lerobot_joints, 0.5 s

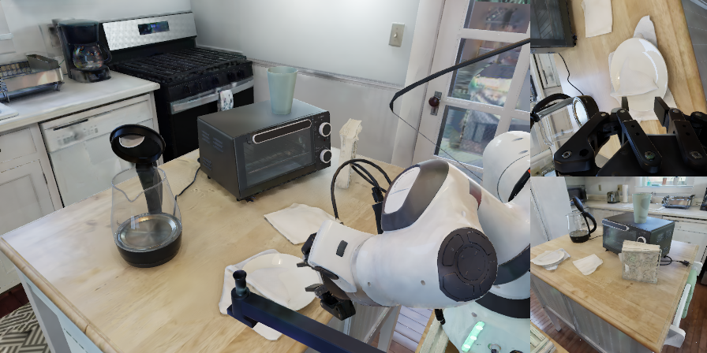R joints 26 -26 41 -167 -49 136 40, 274 215 130, 68 -32 -66, -59 29 -75, 40. Camera 35 673 611, 51 -71 -48, -81 -59 0
{"j1.pos": 25.8, "j2.pos": -25.5, "j3.pos": 40.8, "j4.pos": -167.4, "j5.pos": -49.5, "j6.pos": 135.8, "j7.pos": 40.0, "grip.pos": 45}

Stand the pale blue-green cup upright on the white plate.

{"j1.pos": 20.9, "j2.pos": -17.9, "j3.pos": 30.9, "j4.pos": -151.7, "j5.pos": -41.1, "j6.pos": 129.0, "j7.pos": 25.0, "grip.pos": 45}
